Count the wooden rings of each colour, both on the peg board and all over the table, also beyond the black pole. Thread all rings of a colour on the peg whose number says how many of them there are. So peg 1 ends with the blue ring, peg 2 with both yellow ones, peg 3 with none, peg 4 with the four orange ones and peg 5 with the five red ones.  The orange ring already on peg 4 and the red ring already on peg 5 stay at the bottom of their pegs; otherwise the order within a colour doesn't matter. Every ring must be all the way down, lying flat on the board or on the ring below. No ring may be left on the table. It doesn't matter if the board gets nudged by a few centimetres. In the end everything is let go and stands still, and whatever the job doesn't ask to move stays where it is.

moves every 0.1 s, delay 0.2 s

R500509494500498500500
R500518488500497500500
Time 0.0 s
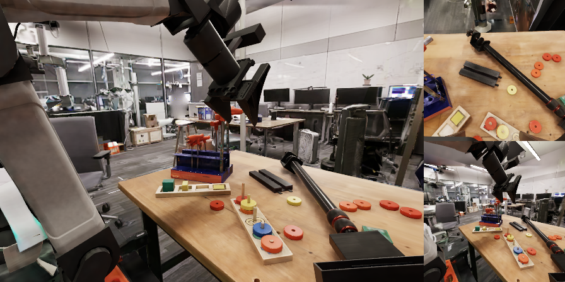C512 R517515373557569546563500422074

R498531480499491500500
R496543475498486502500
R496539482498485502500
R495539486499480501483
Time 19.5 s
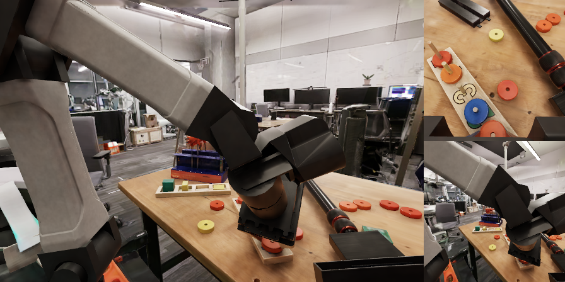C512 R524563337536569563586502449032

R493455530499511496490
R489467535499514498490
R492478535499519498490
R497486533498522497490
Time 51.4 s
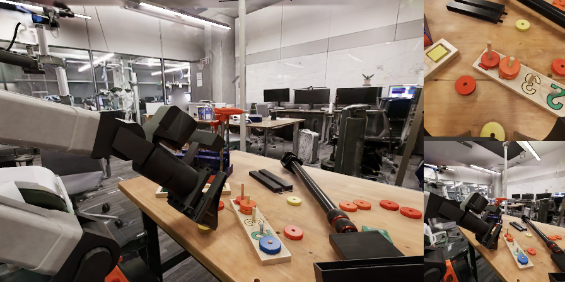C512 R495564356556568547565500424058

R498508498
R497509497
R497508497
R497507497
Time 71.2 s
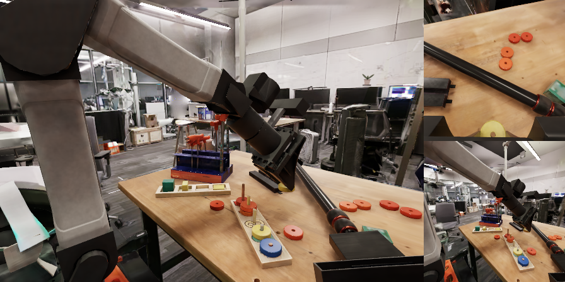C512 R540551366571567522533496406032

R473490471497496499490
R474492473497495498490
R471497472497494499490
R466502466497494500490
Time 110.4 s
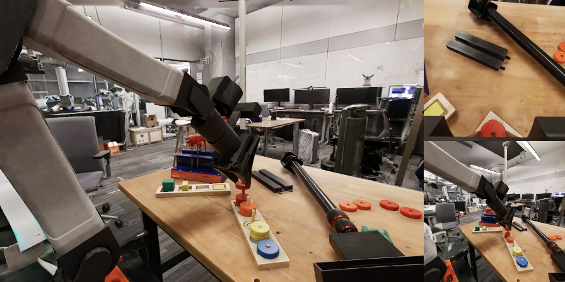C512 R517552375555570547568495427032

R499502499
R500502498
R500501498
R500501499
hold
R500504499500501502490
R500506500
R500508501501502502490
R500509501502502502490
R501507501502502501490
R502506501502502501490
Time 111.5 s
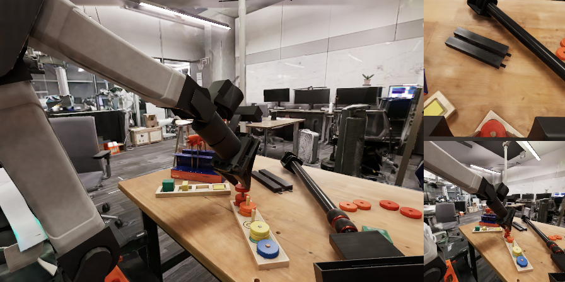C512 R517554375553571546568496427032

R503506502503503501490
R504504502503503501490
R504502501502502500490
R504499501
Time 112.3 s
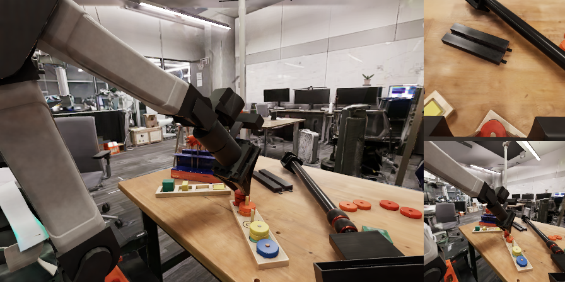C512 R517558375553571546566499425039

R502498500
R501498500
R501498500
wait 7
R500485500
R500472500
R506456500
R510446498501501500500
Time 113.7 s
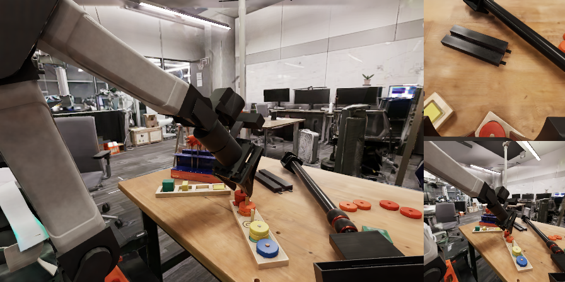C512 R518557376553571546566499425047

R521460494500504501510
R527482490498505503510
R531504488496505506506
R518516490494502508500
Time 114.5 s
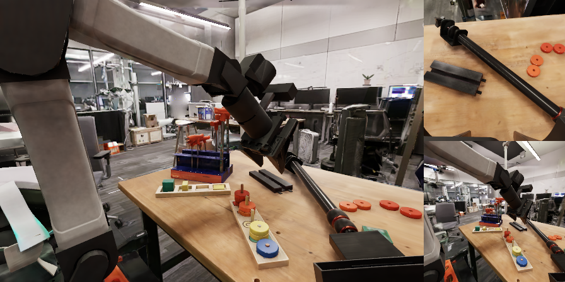C512 R535542374560569541556500417058

R528502497498502500500
R531502500499502500500
R541502501499503499500
R531502498
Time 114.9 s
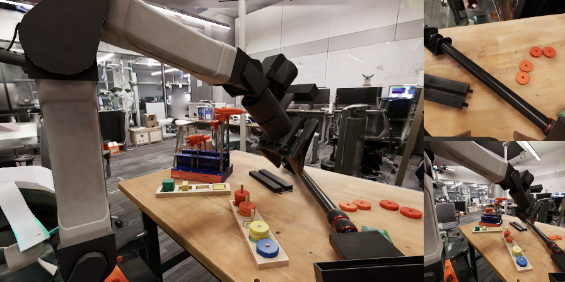C512 R546543373561569537551501414058

R532504497499503499500
R535503499499503499500
R545503500500504498500
R533504498499503499500
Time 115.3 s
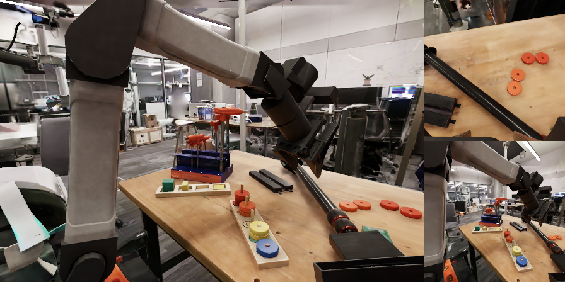C512 R558545372563570534547501412058

R531507497499503499500
R534509498499504499500
R543510500500505499500
R532510498499504499500
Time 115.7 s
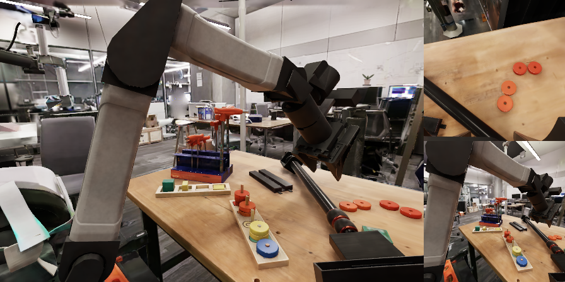C512 R567546372565569532544501410058

R527515497499504500500
R523516498499504500500
R526516500499504499500
R524516499499504499500
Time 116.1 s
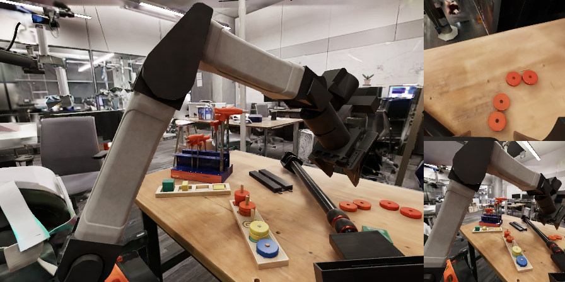C512 R578551372566569530540501409058

R521514497499504499500
R518511498500503498500
R516508499500502497500
R514507500500502497500
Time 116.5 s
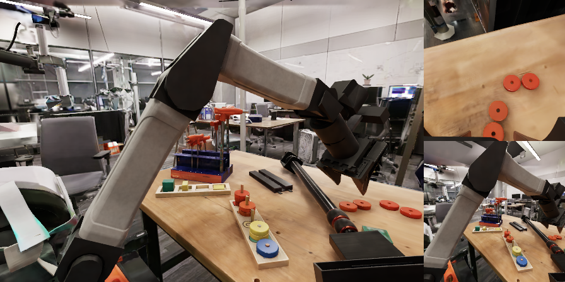C512 R583556372565570528538501408058

R513508501
R512509502
R512509501
R511507501
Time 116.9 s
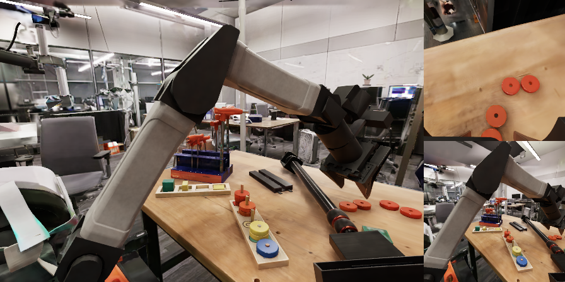C512 R584559372566570528538501408058

R509503500
R508501500
R508500500
R508500500
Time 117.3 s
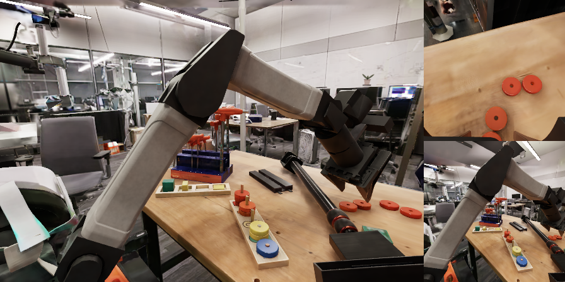C512 R585560373566570528538501408058

R507501499
R506501499
R503502499
R502502499
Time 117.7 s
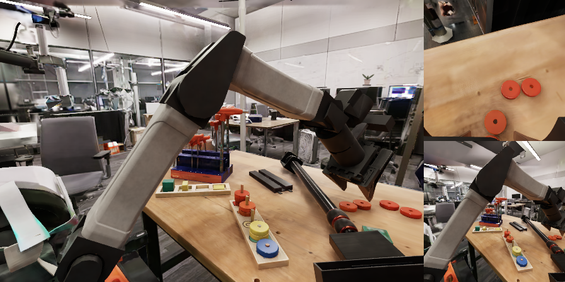C512 R586560373567569528537501407058

hold
hold
hold
hold
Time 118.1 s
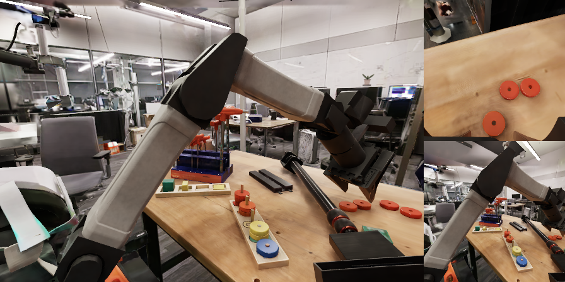C512 R587561373568569527537500407058

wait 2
R502504500
R504507501
R505510501
R505512502
R504509501
R504506502
R504505502
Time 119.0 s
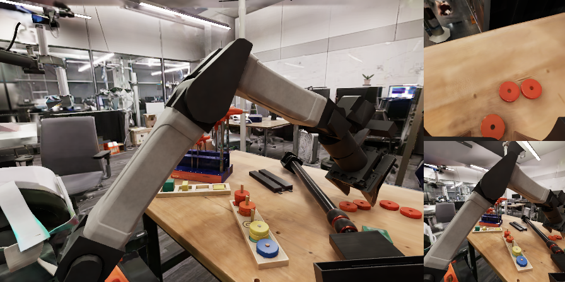C512 R589564373567569527537500407058

R504503502
R504504502
R503504502
R502504502
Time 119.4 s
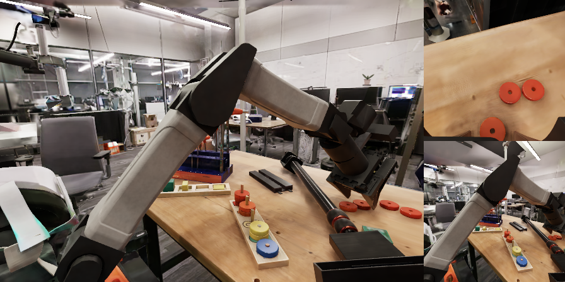C512 R590566373568569527537500407058

R501504501
R501502501
hold
hold
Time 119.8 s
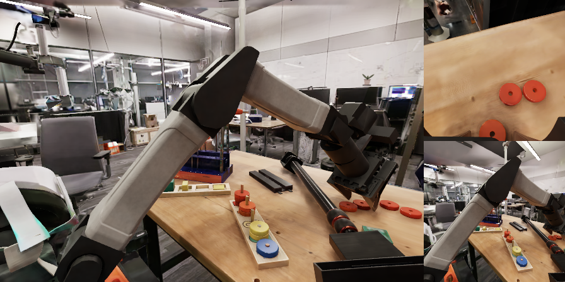C512 R590567374568569527537500407058

hold
hold
R500501500500499501460
R500501501500499501460
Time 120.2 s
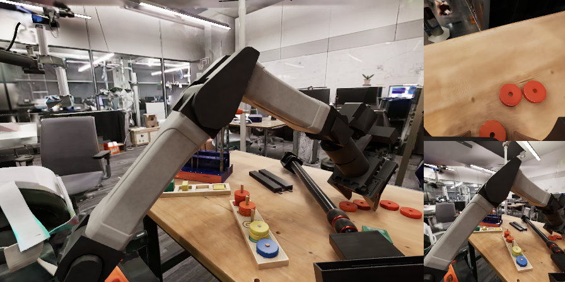C512 R591567374568568527537500407058

R499501500500499501460
R497502500499499501468
R497502500499499501468
R497502500499499501468
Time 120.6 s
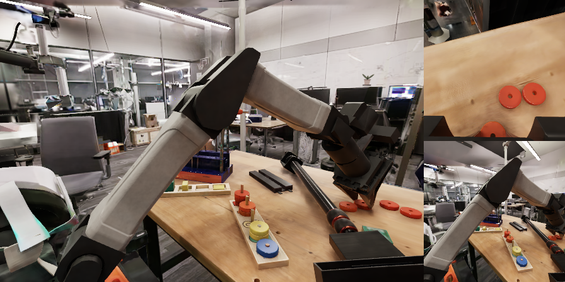C512 R591566374568568527536500407032

R497502500
R497502500
R497502500
R497502500
R497502500
R497502500
R497502500
R497502500
R497502499
R497502499
R498502499
R498502499
R498501499
R498501500
R498501500
hold
R499501499
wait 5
R493488498
R488474497
R470462493499498500490
R454449490499496499490
R451445491500494496490
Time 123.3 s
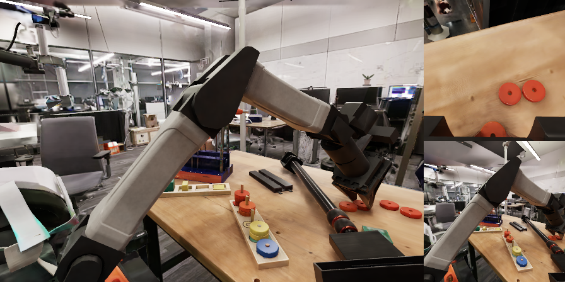C512 R589567373566570526537500407032

R459444497502494493490
R465450502502493491490
R476465505502494493490
R474472505502493494490
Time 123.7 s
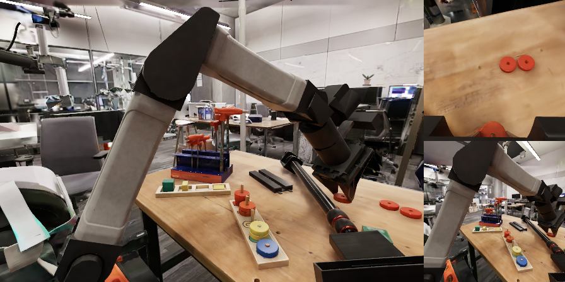C512 R571555367564573526540497408032

R471474504502493494490
R464472502502492494490
R474469505503493492490
R475470506503493492490
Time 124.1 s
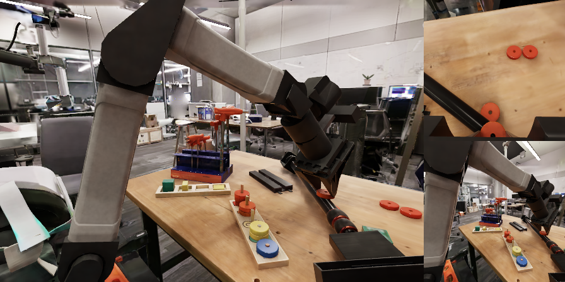C512 R561554365562574527544496410032

R471473504502493493490
R464475503502492493490
R474475504503493493490
R473476504503493493490
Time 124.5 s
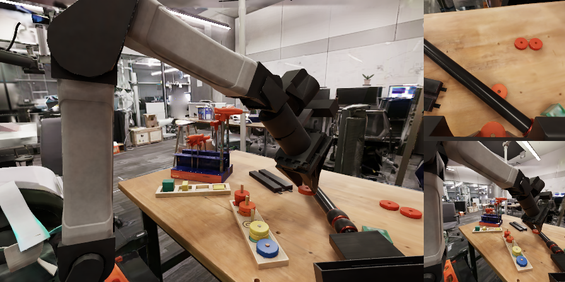C512 R548551364561573530550495413032

R471479503502493493490
R462482502502492494490
R471481504502494494490
R472481503502494494490
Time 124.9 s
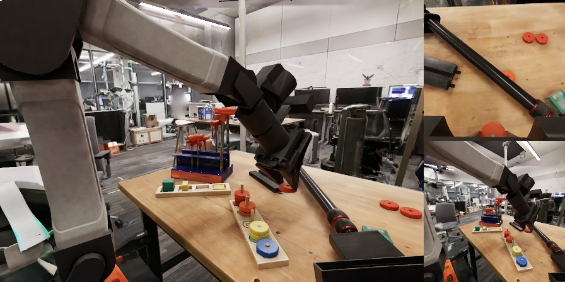C512 R538549363561572533554493416032

R470484501502494494490
R465488499501494495490
R467489499501494495490
R475489501501495495490
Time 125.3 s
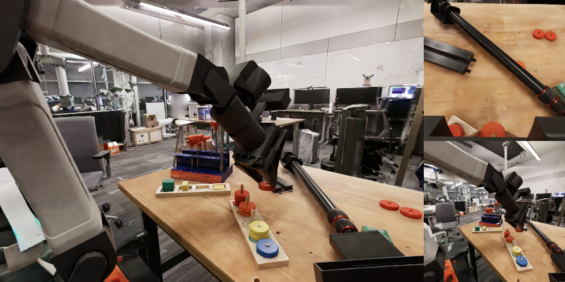C512 R527547362560571537559492420032

R481492501501496496490
R491497502501499497490
R499499503502501497490
R504500505503502497490
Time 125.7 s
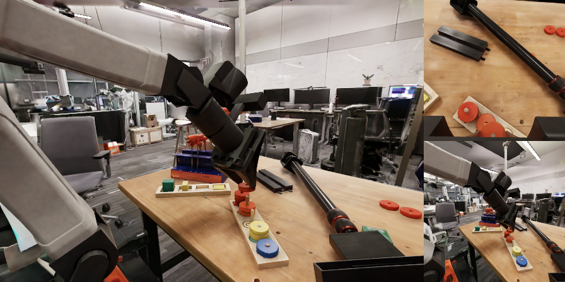C512 R517548362558571541564492424032

R507497506504503496490
R510494508505503495490
R513493510506504494490
R514493511507504494490
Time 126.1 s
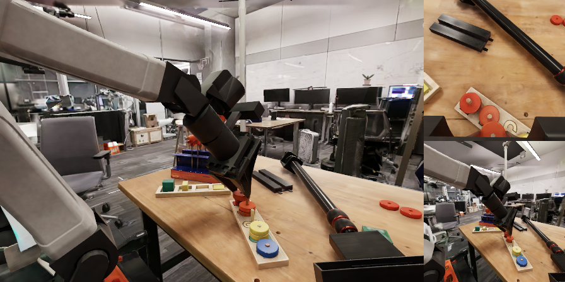C512 R514552361555574540565493424032

R515494512507504494490
R515492512506504494490
R515489511506503494490
R514487511506503493490
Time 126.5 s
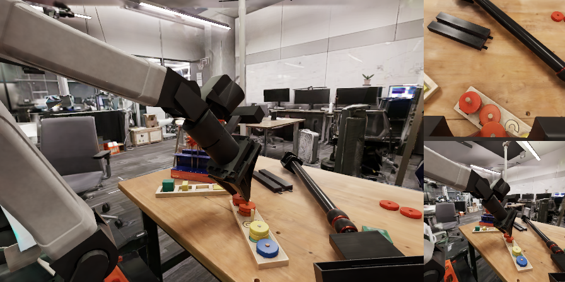C512 R514554361555574540564494423032

R514487510506503493490
R513487510505503494490
R513487509505503494490
R512488508504502494490
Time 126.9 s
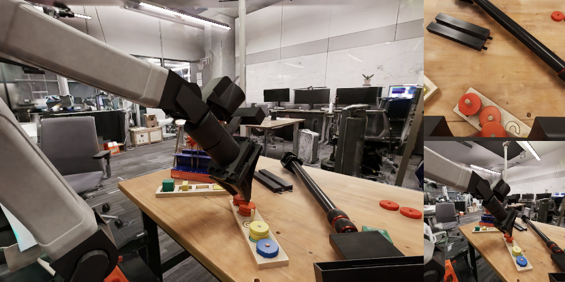C512 R515554361556573540563494422032

R510489507504501495490
R508491505503501496490
R504494503
R502496502
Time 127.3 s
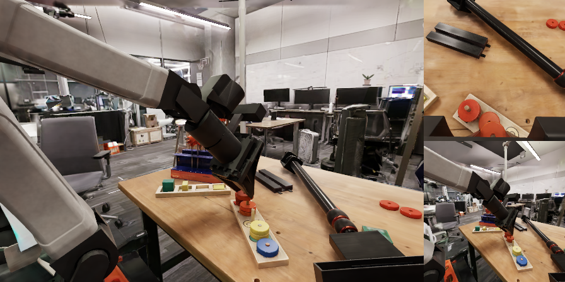C512 R517552363559569541561494421032

R501497501
R500498500
R500498500
R500497500
R501497500
R500498500
hold
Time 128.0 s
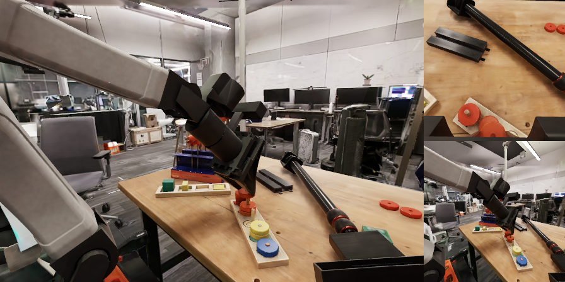C512 R518551363560568541561494421032

R499502499
R498502499
R499501499
R499503500500501502490
R499504501501502502490
R500505502502503503490
R501505503503503503490
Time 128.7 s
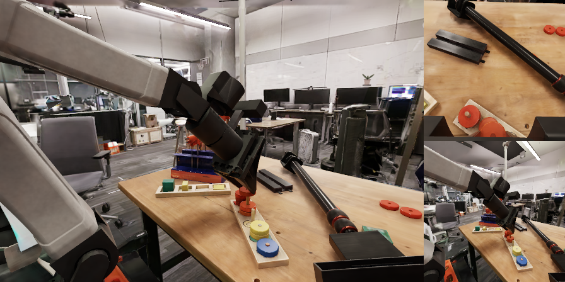C512 R518551364561568542561494421032

R501505503503503503490
R502504504503503502490
R502502503503502501490
R502501503503502500490
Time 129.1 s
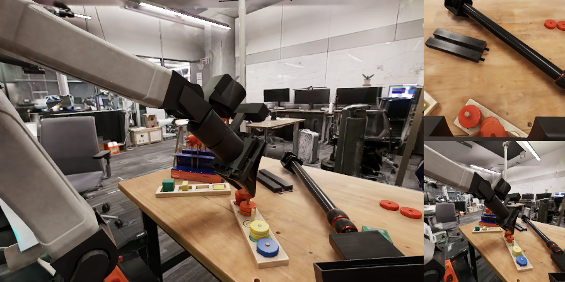C512 R518552364559569541559497419032

R502500503
R502500502
R502500502
R502500502
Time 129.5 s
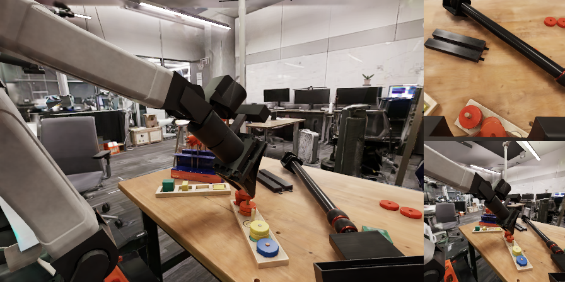C512 R518553364559569541558499418032

R502501501
hold
R499503500
R498504499
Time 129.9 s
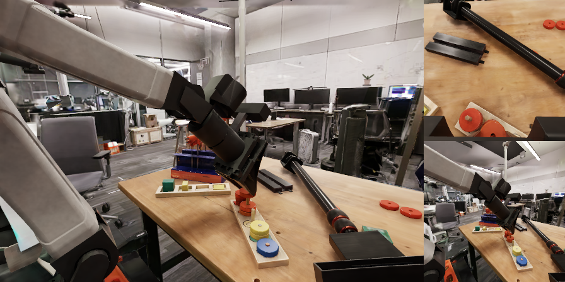C512 R519552365561568542557499418032

R498504498
R498505498
R498504498
R498504499
R498502499
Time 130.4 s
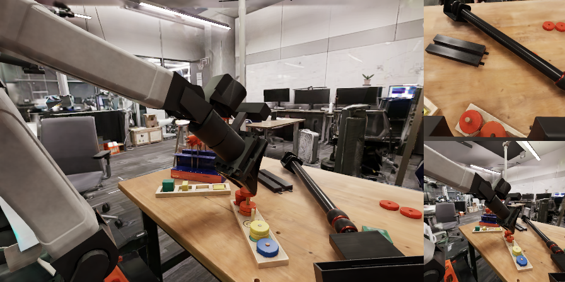C512 R519552365561568542557500418032

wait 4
R499501501501501501490
R499501501502502502490
R499502501502502502490
R499502501
R499503501500501502490
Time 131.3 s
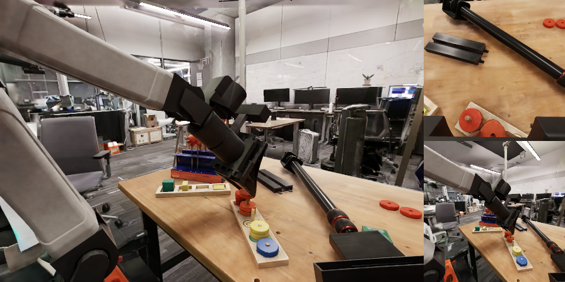C512 R519553365560568541556500417032

R500503501
R500503500
R500503500
R500503500500500501490
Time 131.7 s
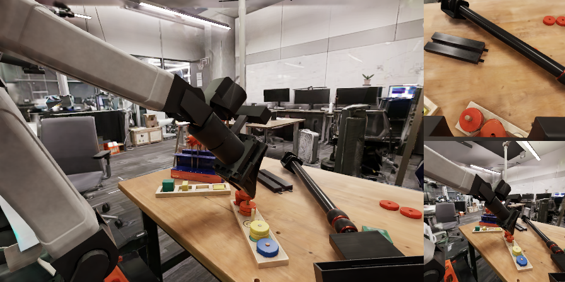C512 R518553365560569541556501417032

R500504501
R500504501499500502490
R500504501
R500505500
R500506499498500503490
R499506499498500503490
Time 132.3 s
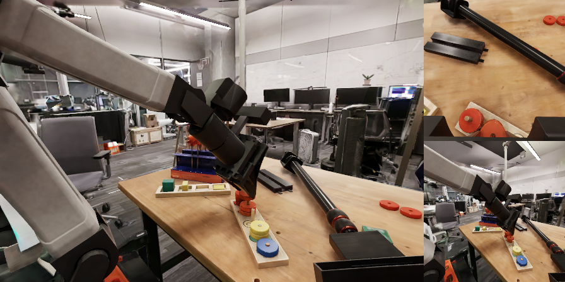C512 R519554365560569541555501417032

R498506499498500503490
R497505499498500503490
R498502499
R498502499
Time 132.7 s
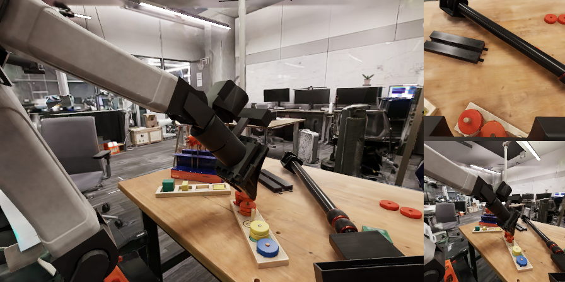C512 R519555366559569541555501417032

R498502499
R498501499
hold
hold
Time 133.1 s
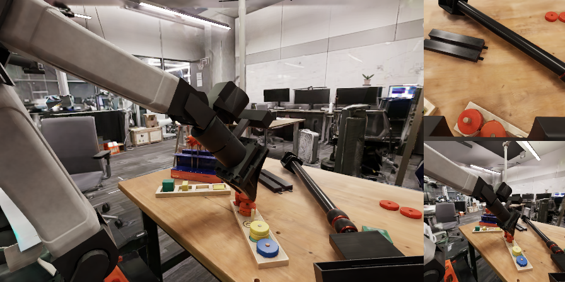C512 R519555365559570540555501417032

R500498500
R501497501
R502496501
R502496501
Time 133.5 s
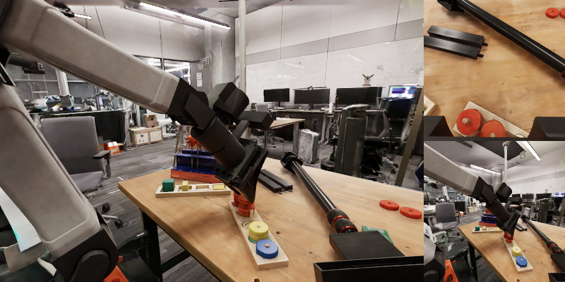C512 R518556365558571540555502417032

R502496501
R502497502
R502497501
R502498501
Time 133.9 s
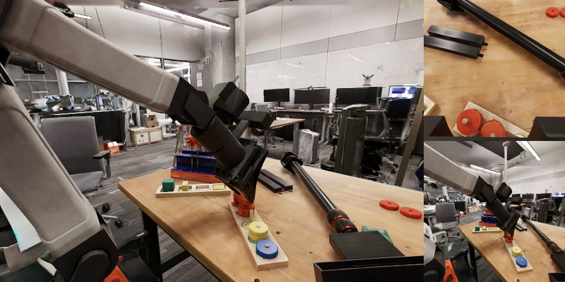C512 R518556365558572540555502417032

R502498501
R501499501
R500501501500496499490
R500503500500491499490
R500505501499489498490
R501506501499488498490
R500506502499490498490
